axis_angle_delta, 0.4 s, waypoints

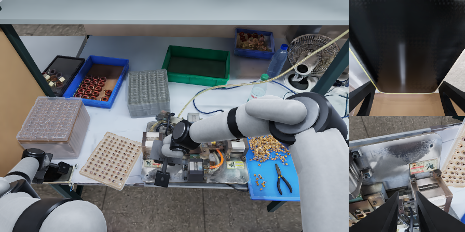R 379 67 172, 18 13 -98, 12 98 15, 21. L 391 597 17, -1 44 -90, -100 -2 0, 77. Camera 19 29 877, 62 1 -78, 1 -100 0

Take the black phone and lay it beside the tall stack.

right position: 1.4 -0.2 -2.5; rotation: -0.39 -0.50 0.77 18.7; gripper: 2.2
left position: 0.2 -0.2 0.0; rotation: -0.29 0.95 0.11 0.1; gripper: 9.0
